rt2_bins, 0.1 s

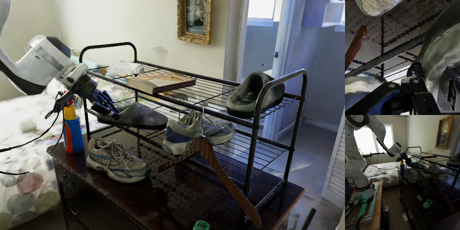R 568 141 214, 53 -46 -71, 68 73 3, 21. Camera 112 -642 576, 63 68 -38, 73 -68 0

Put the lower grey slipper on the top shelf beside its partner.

0 128 128 128 128 128 128 255
